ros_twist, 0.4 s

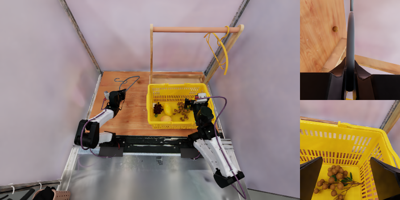R 243 -278 277, 100 2 -6, 2 -99 16, 89. L 387 231 163, 95 3 -31, 31 -6 95, 8. Camera -175 -4 956, 51 2 -86, 2 -100 -2

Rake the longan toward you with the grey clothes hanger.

right_twist: {linear: {x: 0.000, y: 0.000, z: 0.000}, angular: {x: 0.00, y: 0.00, z: 0.00}}
right_gripper: {position: 0.089}
left_twist: {linear: {x: -0.017, y: -0.003, z: 0.017}, angular: {x: 0.08, y: -0.07, z: -0.04}}
left_gripper: {position: 0.000}
